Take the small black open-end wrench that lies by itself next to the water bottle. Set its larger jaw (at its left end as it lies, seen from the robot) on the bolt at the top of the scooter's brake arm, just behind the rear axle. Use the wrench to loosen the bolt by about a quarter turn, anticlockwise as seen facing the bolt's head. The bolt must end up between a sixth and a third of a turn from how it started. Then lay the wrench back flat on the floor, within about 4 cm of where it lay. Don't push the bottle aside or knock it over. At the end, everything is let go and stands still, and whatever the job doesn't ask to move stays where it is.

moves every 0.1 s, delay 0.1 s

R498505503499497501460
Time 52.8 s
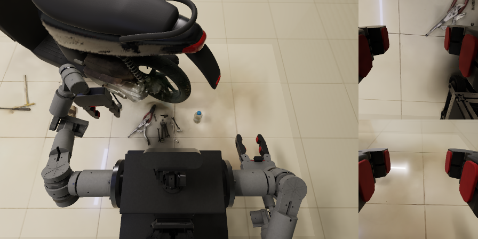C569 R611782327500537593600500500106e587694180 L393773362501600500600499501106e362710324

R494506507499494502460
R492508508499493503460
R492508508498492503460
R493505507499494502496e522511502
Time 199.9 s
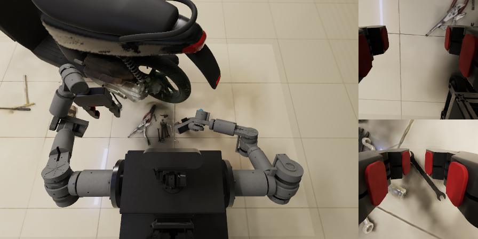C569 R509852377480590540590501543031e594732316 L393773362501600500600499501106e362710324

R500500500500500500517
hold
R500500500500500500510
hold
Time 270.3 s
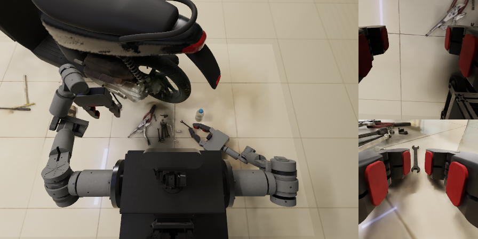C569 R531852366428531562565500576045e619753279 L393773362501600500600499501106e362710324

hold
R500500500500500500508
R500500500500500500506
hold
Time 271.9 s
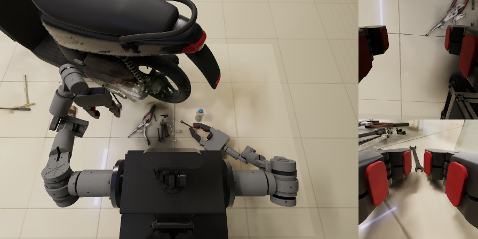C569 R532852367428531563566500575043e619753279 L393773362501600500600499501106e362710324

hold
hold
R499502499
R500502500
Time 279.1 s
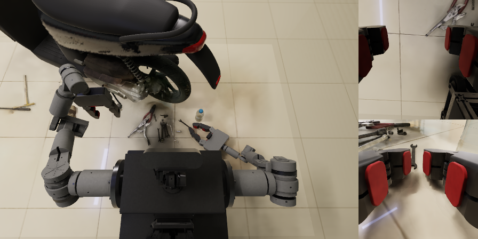C569 R531853368428531562565500576042e616754280 L393773362501600500600499501106e362710324

Re503499500
R501501500500500499509
hold
hold
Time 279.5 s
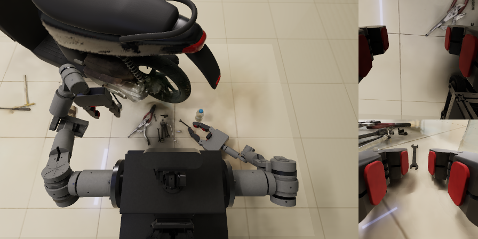C569 R530853368428531562565500576045e616754280 L393773362501600500600499501106e362710324

R500501500500500500510
hold
R499500499500500500506
hold
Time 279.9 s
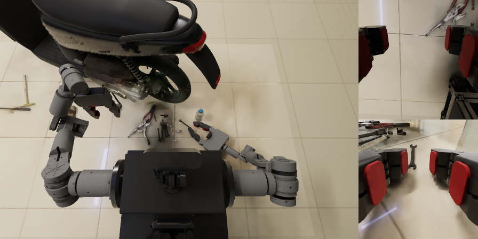C569 R531853368428531562565500576048e616754280 L393773362501600500600499501106e362710324

R500501500500500500507
hold
hold
hold
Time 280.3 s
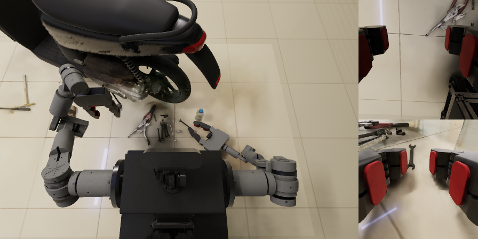C569 R531853369428531562565500576050e616754280 L393773362501600500600499501106e362710324

hold
hold
hold
R500500499500500500506
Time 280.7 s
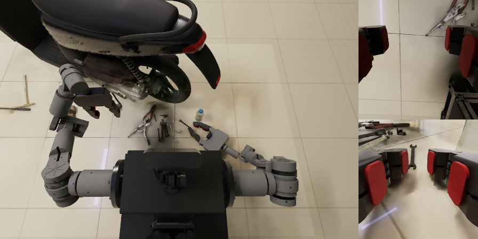C569 R531853368428531562565500576048e616754280 L393773362501600500600499501106e362710324

hold
hold
R500500500500500500509
hold
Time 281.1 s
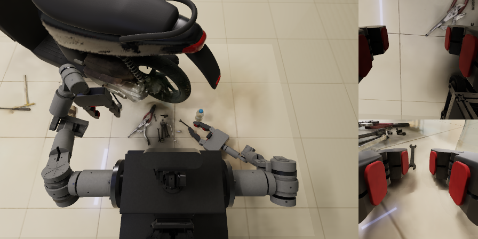C569 R531853368428531562565500576046e616754280 L393773362501600500600499501106e362710324

R500500499500499500508
hold
hold
hold
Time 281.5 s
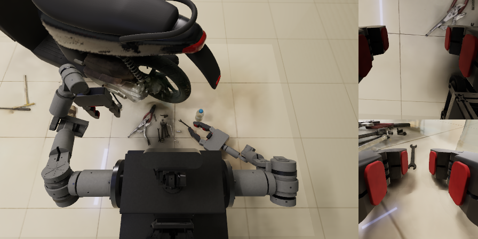C569 R531853368427531562565500576050e615754280 L393773362501600500600499501106e362710324

hold
R500501500500500500508
hold
R500501500500500500507
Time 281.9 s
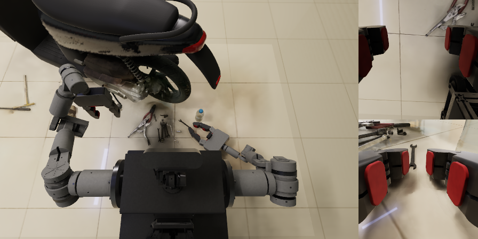C569 R531853368427530562565500576046e615754280 L393773362501600500600499501106e362710324

hold
Re504499500
Re505499500
Re505499499
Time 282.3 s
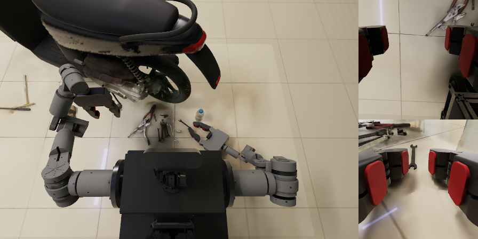C569 R530853368427530562565500576048e614754280 L393773362501600500600499501106e362710324

Re505499498
Re505499498
Re505499498
Re505499498
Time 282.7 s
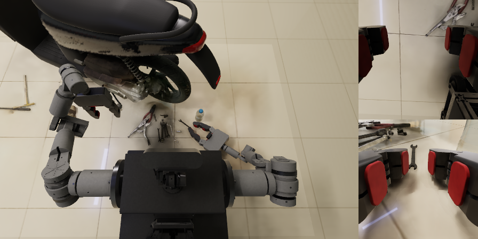C569 R530853368427530562565500576048e614754280 L393773362501600500600499501106e362710324

Re504499498
Re505499498
Re505499498
Re505499498
